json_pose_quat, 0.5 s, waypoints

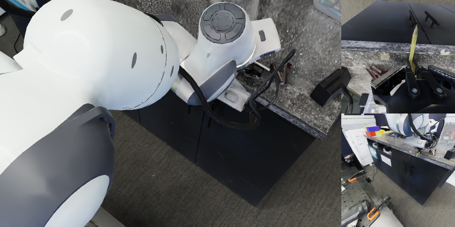R 793 -1 15, 45 5 -89, -11 99 0, 7. Camera 292 -200 733, 36 30 -88, 64 -77 0
{"arm": {"position": [0.793, -0.001, 0.015], "rotation": [0.234, -0.052, 0.971, 0.014], "gripper": 0.007}}

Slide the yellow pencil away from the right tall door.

{"arm": {"position": [0.838, 0.008, 0.029], "rotation": [0.225, -0.054, 0.973, 0.016], "gripper": 0.000}}
